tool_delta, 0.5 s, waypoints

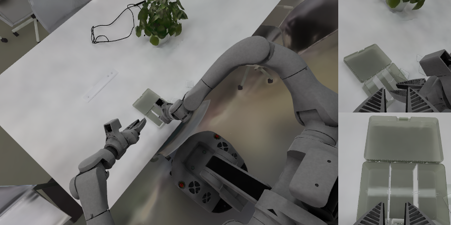R -37 1009 292, -26 94 21, 61 -1 79, 30. L -134 825 206, 32 69 65, 87 -48 8, 31. Camera 1093, 0 96 29, 100 0 0

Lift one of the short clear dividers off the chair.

R502571497500491487532 L500500500500500500499
